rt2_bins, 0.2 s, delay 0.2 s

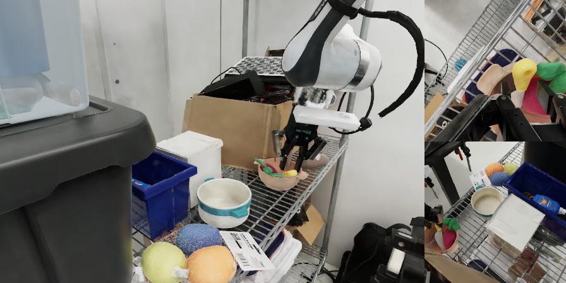R 618 -234 74, 13 11 -99, 70 70 17, 38. Camera 350 344 380, 65 -67 -36, -73 -69 -1

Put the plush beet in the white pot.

0 127 128 138 128 128 128 145
